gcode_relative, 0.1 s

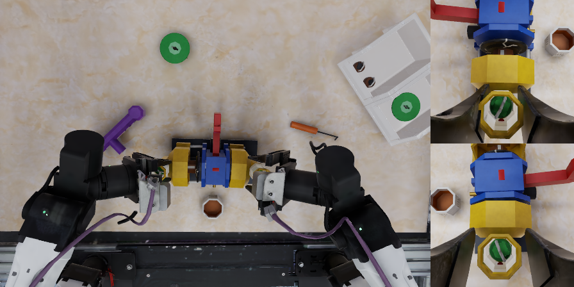R 263 -70 138, 6 87 -50, 100 -7 0, 61. L 271 108 139, 0 -84 -54, -100 0 0, 35. Camera 401 23 783, -11 -3 -99, 0 -100 3

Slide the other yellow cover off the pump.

T1 G91 G1 X0.0 Y0.0 Z0.0 A0.0 B0.0 C0.0 S61.6
T2 G91 G1 X0.2 Y0.6 Z-0.1 A0.0 B0.0 C0.0 S0.0
